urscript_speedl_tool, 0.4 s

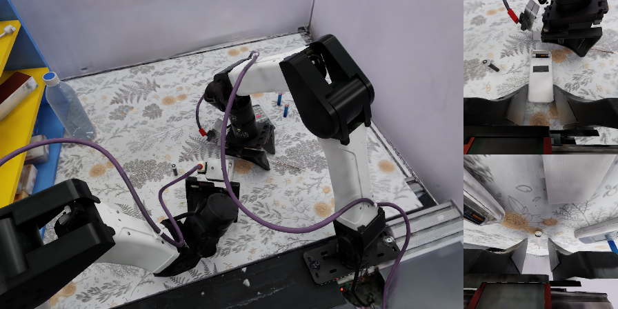R 85 689 470, 22 97 -9, 34 1 94, 47. L -37 680 367, 12 37 92, 99 -1 -12, 55. Camera 702, 0 82 57, 100 0 0

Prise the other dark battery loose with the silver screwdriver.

speedl(in_tool([-0.012, -0.005, -0.068, 0.00, 0.00, 0.00]), a=5) # right
rq_move(114) # right
speedl(in_tool([0.000, 0.000, 0.000, 0.00, 0.00, 0.00]), a=5) # left
rq_move(134) # left
